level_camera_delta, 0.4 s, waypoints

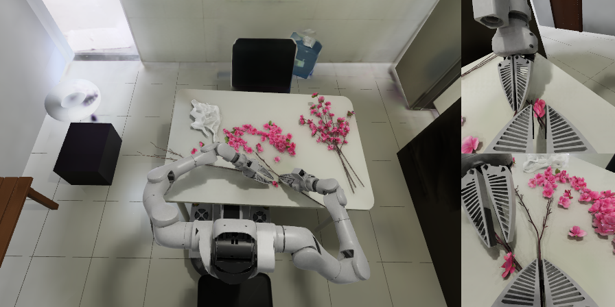R 317 1343 601, -51 72 48, 60 -10 79, 4. L 245 1313 572, 79 56 -24, -47 30 -83, 20. Camera 1367, 2 87 49, 100 -2 0

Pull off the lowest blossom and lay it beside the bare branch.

R500500500500500500496 L527523492500500500501
